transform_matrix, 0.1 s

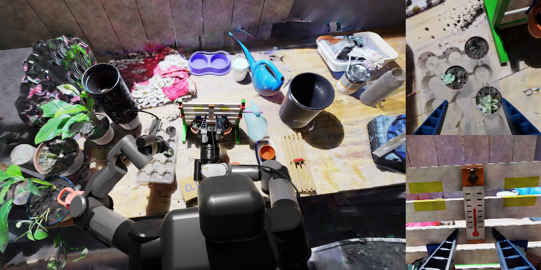R 527 -42 151, 99 -12 0, -12 -99 -2, 45. L 421 211 148, 48 -16 -87, -32 -95 0, 68. Camera 19 30 1137, 39 -2 -92, -9 -100 -2
right matrix: -0.006 -0.123 0.992 0.527 -0.024 -0.992 -0.123 -0.042 1.000 -0.024 0.003 0.151; gripper: 0.045
left matrix: 0.821 -0.315 0.475 0.421 -0.273 -0.949 -0.158 0.211 0.501 0.000 -0.866 0.148; gripper: 0.068

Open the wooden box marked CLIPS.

right matrix: 0.071 -0.092 0.993 0.488 -0.029 -0.996 -0.090 -0.036 0.997 -0.022 -0.074 0.145; gripper: 0.046
left matrix: 0.821 -0.315 0.476 0.421 -0.273 -0.949 -0.157 0.211 0.501 -0.001 -0.865 0.148
